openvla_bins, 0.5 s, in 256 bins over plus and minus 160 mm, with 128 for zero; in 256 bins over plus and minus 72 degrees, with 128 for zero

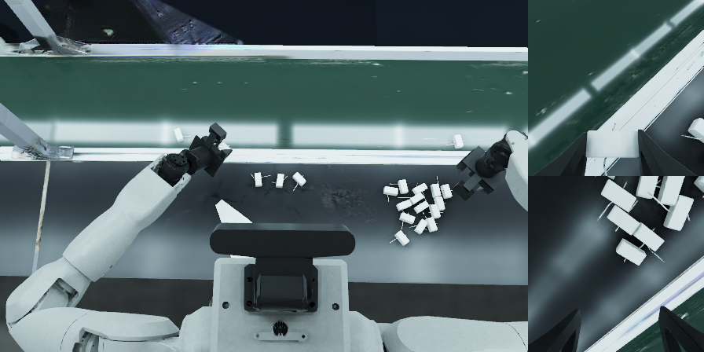R 554 10 1254, -2 35 94, -67 -70 25, 60. L -114 -79 1332, 54 -30 79, 71 66 -23, 38. Camera 1327, -1 -32 -95

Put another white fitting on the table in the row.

128 128 128 128 128 128 172 157 180 150 128 130 139 1
